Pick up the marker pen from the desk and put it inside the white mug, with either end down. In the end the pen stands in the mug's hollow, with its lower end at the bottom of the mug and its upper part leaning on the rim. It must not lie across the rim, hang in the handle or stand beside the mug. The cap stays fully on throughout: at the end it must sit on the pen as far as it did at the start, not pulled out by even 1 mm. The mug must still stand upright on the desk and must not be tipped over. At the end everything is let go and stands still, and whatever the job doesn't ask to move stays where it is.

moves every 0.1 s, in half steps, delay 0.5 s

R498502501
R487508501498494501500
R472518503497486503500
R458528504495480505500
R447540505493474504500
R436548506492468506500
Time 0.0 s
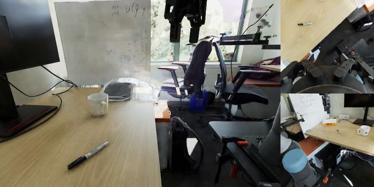C519 R530499343498600500570502571085

R428558508492462508500
R423566509491458512500
R419574508488454514500
R417580508490450516500
R416586505491448518500
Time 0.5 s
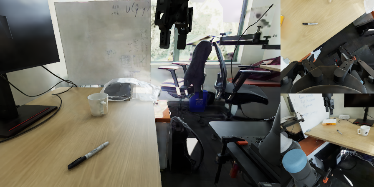C519 R520505344494600495557507582085

R418592504493446521500
R420594504493446521500
R425596503494446523500
R430596500494446525500
R438596499495446528500
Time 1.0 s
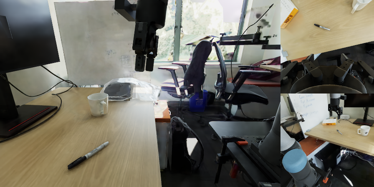C519 R502520345486598484522519596085

R445594498497446526500
R451592498499448529500
R458586495499452529500
R465582493499456529500
R471574493500460525500
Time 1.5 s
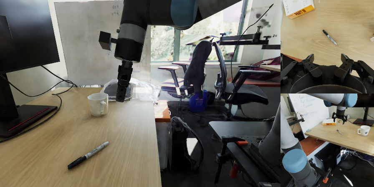C519 R485539346478594473480523595085

R477568492502464525500
R484560492502468523500
R489552493501474519500
R491542494500478515500
R495532495501484511500
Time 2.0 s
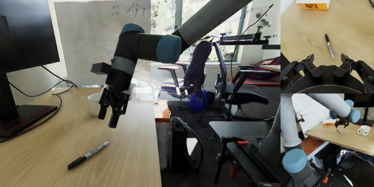C519 R475557345470587462441514579085

R499522496500490508500
R502512499
R504508499
R505506497
R504506499
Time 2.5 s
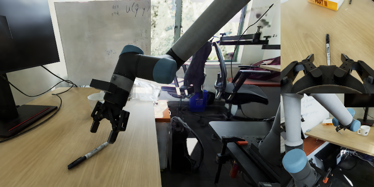C519 R470569343465582455422501563085

R502506499
hold
hold
hold
hold
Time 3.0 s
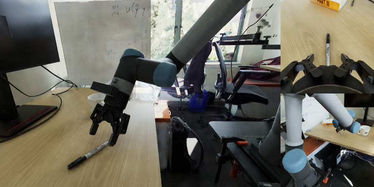C519 R470570343464582455421500561085

R498502500500500498460
R498502500500502498460
R496504499500502498460
R496504499500502500460
R496504499500500500472
R496502499500500500483
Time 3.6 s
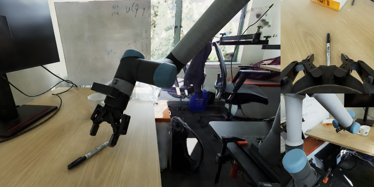C519 R470571343465582454421500561084

R496504499
R496504499
R496504499
R496502499
R496504499
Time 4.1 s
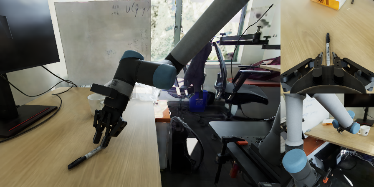C519 R470571343465582455422500562028

R498504501
R498504501
R498504500
R498504500
R498504500
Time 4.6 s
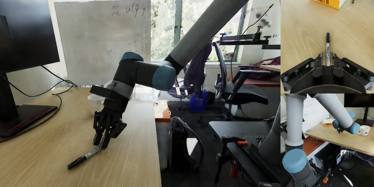C519 R470573343465582455422501562026

hold
R498502500
R498502500
R500504500
hold
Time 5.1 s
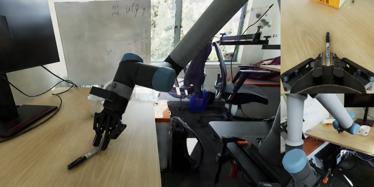C519 R469573343465582455422501562026

R500502500
R500504502
R500504502
R500500500
hold
R502498500
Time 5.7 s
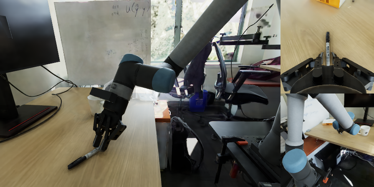C519 R469574343465582455422500562026

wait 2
R502496500
R502496500500500500474
R500496500500500500474
R500498500500500500475
R500498502500500500490
R500498502500500500490
R500498500500500500490
hold
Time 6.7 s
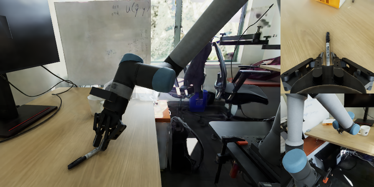C519 R469574343465582455422500562011

hold
R498480508502500499490
R497460518505500497490
R493438542516500487490
R490430562526500480490
R487428575534500474490
R488432578534500474490
R487436581534500474490
R487436583534500474490
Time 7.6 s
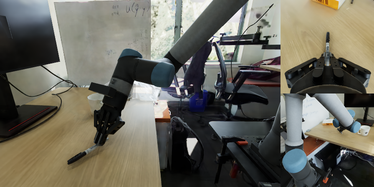C519 R469568346467584458422501562010

R485438583534500474490
R485442583534500474490
R487444583533500475490
R487446583533500475490
R487446583532500473490
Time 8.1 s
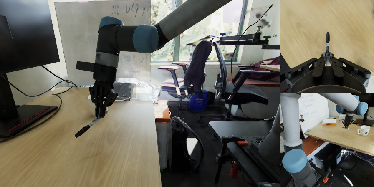C519 R466552364487598482422501562010

R486448585532500471490
R486448587532500473490
R486448587534500474490
R484448587534500474490
R484450587534500474490
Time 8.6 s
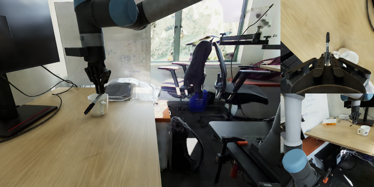C519 R463538384507599509422500562010

R485458573529500476490
R488466561523500481490
R494484531511500488490
R497498514503500495490
R498506500
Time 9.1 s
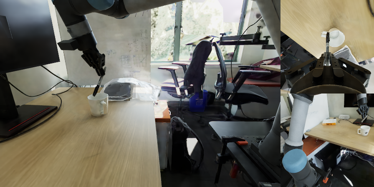C519 R460525404528590535422500562010

R498506500
R500504500
R500504500
hold
hold
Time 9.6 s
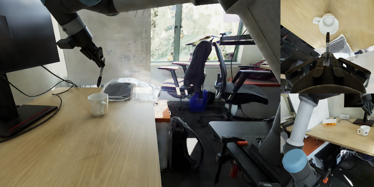C519 R459520412535583543422500562010

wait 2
R492538500
R480620497
R475690492
R482676489
R494594492
R497526497
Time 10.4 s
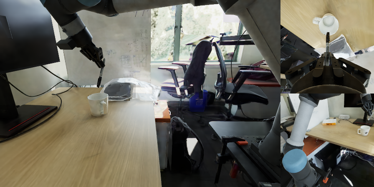C519 R459521412535583543422501562010

hold
hold
hold
hold
R499498498500500500530
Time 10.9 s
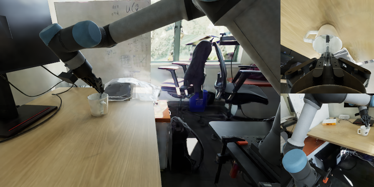C519 R456550411536583543422501562010

R499496498500500500530
R499490498500500500540
R499484498500500500534
R495458495500500500540
R494436490500500500540
R491410487500500500529
R489398485500500502518
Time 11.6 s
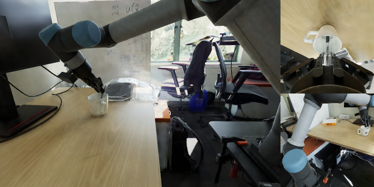C519 R455550410535583543422501562027

R492426490500500502505
R497464495
R500492498
R500494498
R502496499
